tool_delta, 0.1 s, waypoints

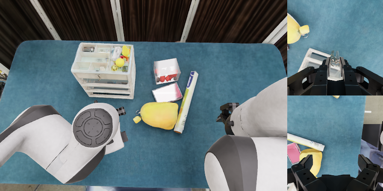R 218 542 80, 0 100 0, 0 0 -100, 85. L -129 649 168, -12 94 31, -93 0 -36, 18. Camera 858, 0 94 35, 100 0 0

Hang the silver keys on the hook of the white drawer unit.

L425503507510500529482
